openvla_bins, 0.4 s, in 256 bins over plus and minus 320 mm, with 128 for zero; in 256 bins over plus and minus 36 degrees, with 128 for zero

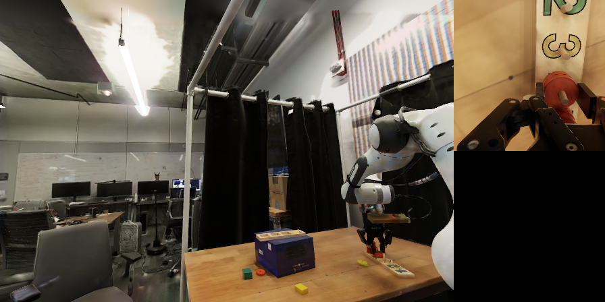R 669 447 817, 4 99 -14, -99 6 12, 36. Camera 392, -4 -99 14

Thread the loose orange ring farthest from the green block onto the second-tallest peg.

128 125 129 128 128 128 159
